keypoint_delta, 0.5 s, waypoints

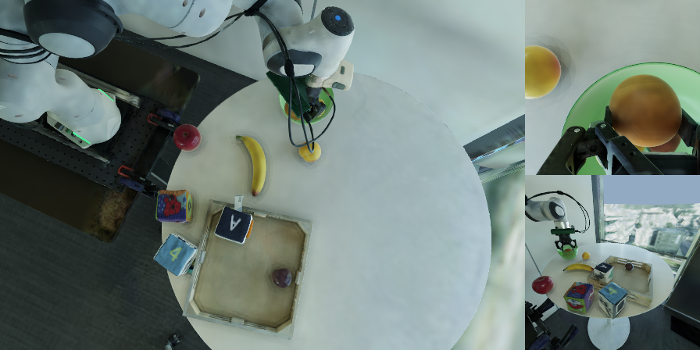R 106 924 399, -12 99 -8, -53 1 85, 67. Camera 977, 0 98 21, 100 0 0

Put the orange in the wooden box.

R503424494479501535522501467
